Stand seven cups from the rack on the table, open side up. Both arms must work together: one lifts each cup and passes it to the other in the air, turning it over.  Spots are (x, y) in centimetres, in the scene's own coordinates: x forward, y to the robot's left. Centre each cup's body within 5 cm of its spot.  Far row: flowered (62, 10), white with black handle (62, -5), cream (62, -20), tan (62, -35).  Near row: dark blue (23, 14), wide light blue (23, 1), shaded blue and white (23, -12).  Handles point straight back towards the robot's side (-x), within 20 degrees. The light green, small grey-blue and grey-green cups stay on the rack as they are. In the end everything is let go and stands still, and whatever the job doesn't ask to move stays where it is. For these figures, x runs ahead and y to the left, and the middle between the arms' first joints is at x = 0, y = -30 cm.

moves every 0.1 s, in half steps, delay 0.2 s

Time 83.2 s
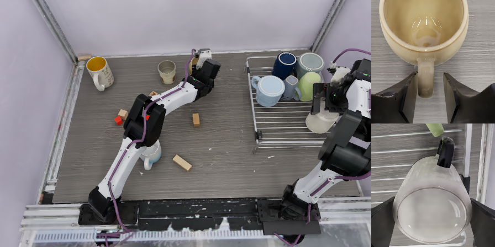C560 R614702375503591541600499494086 L505721430497554584600499505034

R486424485 L494478455492500504500
R479388478 L500438440496502499500
R467362477508490498490 L505400433491504489500
R457352478521484497490 L508380435486504478500
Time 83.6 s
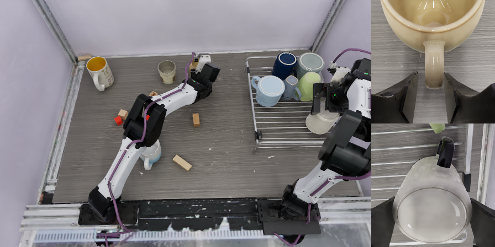C560 R613699374502592538600501494086 L502725424494560580600504504034

R434370469530472499490 L500396440476504471500
R413386467538462502490 L489430434463506470500
R397410473542454502490 L484460431454506468500
R389438475544452503490 L477468434449506468500
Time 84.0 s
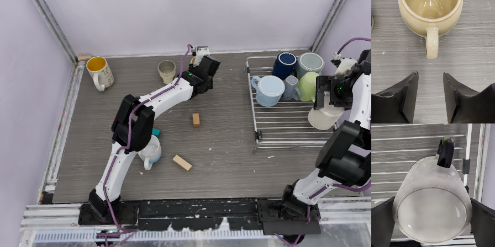C560 R608684371501589546600499500086 L503705415502564577600493503034

R415460486534462504490 L481474453462502474500
R420460496538462502490 L484458455464502471508
R421454506545460502490 L489448449464502468508
R434456508540464501490 L495452458470502473506
